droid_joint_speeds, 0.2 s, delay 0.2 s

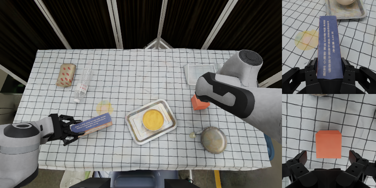R joints -8 9 -3 -136 0 145 116, 501 -341 123, 0 -1 -100, -15 99 -1, 85. L joints -6 -8 29 -165 -64 139 102, 332 276 100, 26 -58 -77, -92 -38 -2, 45. Camera 219 -12 833, 37 0 -93, 2 -100 1

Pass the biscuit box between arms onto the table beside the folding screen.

[-0.01, 0.22, 0.01, -0.02, 0.02, 0.24, -0.01, 0.00, 0.02, 0.34, 0.16, 0.15, -0.21, -0.33, 0.36, 0.47]
